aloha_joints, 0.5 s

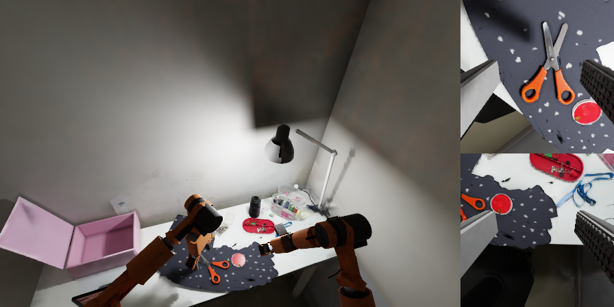R joints 116 -95 -103 -103 5 104 -5, 429 -138 190, 40 16 -90, 37 -93 0, 72. L joints -104 -109 132 -81 4 105 -108, 423 104 84, 0 0 -100, 90 -44 0, 71. Torso joints 99. Base. Camera 61 -1 890, 77 2 -64, 4 -100 1
[-1.821, -1.908, 2.309, -1.422, 0.076, 1.832, -1.890, 0.98, 2.018, -1.656, -1.798, -1.794, 0.079, 1.810, -0.094, 0.99, 0.099, 0.000, 0.000, 0.000]

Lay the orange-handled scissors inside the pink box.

[-1.864, -1.946, 2.395, -1.261, 0.023, 1.727, -1.930, 1.00, 2.018, -1.656, -1.798, -1.794, 0.079, 1.810, -0.094, 0.99, 0.099, 0.000, 0.000, -0.001]
